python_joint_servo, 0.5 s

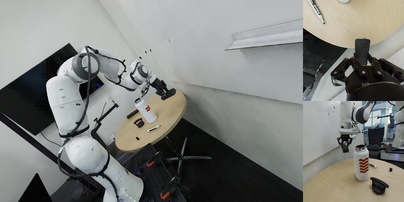R joints 23 25 17 -112 -26 144 106, 527 396 164, 23 -1 -97, 72 67 16, 48. Camera 269 -598 598, 12 92 -37, 77 -32 -55
arm.servo_j([0.401, 0.439, 0.293, -1.951, -0.461, 2.505, 1.850])
arm.gripper.move(0.048)

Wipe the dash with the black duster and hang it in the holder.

arm.servo_j([0.443, 0.143, 0.138, -2.159, -0.684, 2.663, 2.305])
arm.gripper.move(0.007)
